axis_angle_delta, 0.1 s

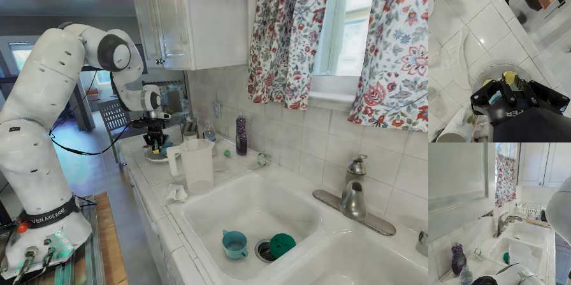R 421 394 72, -14 -14 -98, -76 65 1, 29. Camera 171 -684 532, 46 80 -39, 85 -52 -8

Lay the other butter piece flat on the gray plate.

position: -0.1 1.2 -2.5; rotation: 0.12 -0.57 -0.81 2.4; gripper: 2.9
